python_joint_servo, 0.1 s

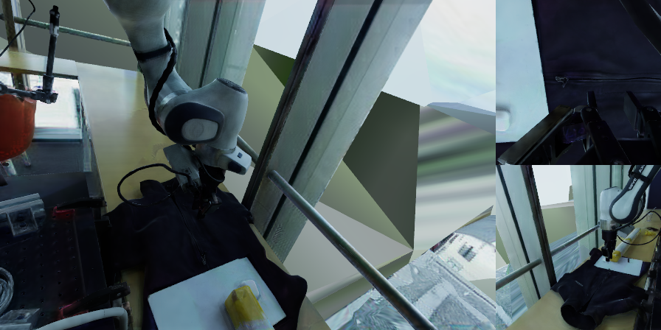R joints 4 29 -1 -123 2 152 0, 564 25 171, -1 1 -100, -2 100 1, 34. Camera 297 -409 631, 58 66 -48, 82 -50 29
arm.servo_j([0.068, 0.498, -0.024, -2.153, 0.030, 2.661, -0.004])
arm.gripper.move(0.034)

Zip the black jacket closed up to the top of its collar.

arm.servo_j([0.050, 0.623, -0.034, -2.064, 0.018, 2.707, -0.013])
